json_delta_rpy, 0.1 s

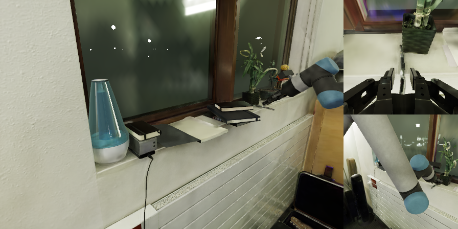R 685 -242 38, 77 -2 -64, -2 -100 0, 28. Camera 239 743 288, 74 -60 -30, -64 -77 -2

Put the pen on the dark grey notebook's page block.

{"arm": {"position": {"x": 3.9, "y": -0.3, "z": -3.2}, "rotation": {"roll": 0.0, "pitch": 0.0, "yaw": 0.2}}}
